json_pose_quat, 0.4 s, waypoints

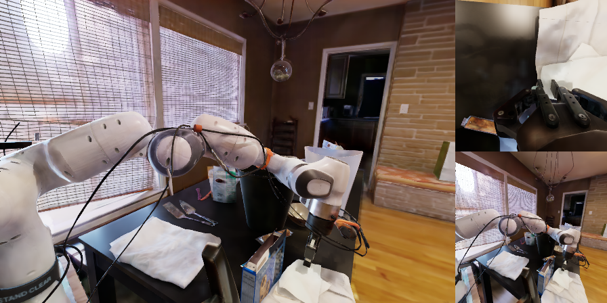R 644 -360 41, -16 9 -98, -96 -25 13, 22. Camera 9 -609 543, 70 68 -22, 70 -71 1
{"arm": {"position": [0.644, -0.360, 0.041], "rotation": [0.012, 0.784, -0.614, -0.090], "gripper": 0.022}}

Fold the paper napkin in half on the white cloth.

{"arm": {"position": [0.646, -0.363, 0.045]}}
